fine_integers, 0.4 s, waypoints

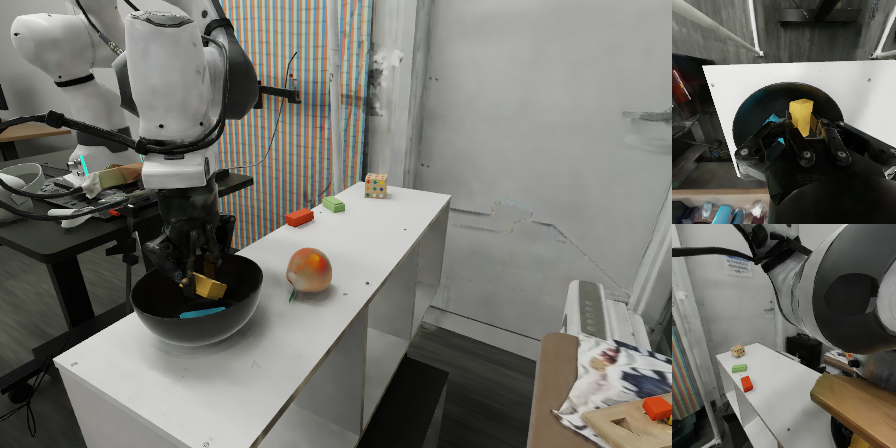R 587 -212 46, -3 0 -100, 0 100 0, 37. Camera 1001 -511 339, -48 79 -39, 86 52 1
58691,-21169,4630,50,-31122,-33,3650

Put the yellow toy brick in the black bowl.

59512,-21395,3197,186,-31396,-106,4
